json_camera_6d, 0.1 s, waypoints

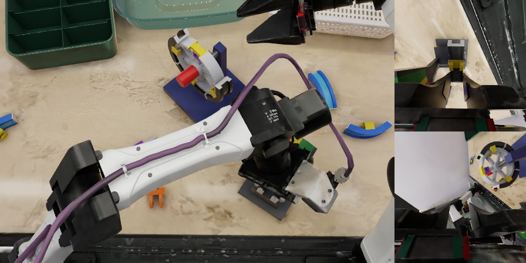R 79 -163 600, -93 8 35, 35 47 81, 54. L 125 79 755, 31 51 80, -56 78 -28, 30. Camera 848, -1 -33 -94
{"right": {"position": [0.079, -0.163, 0.600], "rotation": [0.097, -0.881, 0.463, 0.347, 0.466, 0.814], "gripper": 0.054}, "left": {"position": [0.125, 0.079, 0.755], "rotation": [0.767, 0.366, -0.527, -0.564, 0.777, -0.280], "gripper": 0.030}}

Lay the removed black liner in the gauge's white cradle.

{"right": {"position": [0.078, -0.163, 0.600], "rotation": [0.098, -0.884, 0.458, 0.342, 0.462, 0.818], "gripper": 0.054}, "left": {"position": [0.122, 0.082, 0.766], "rotation": [0.771, 0.363, -0.524, -0.557, 0.782, -0.278], "gripper": 0.015}}
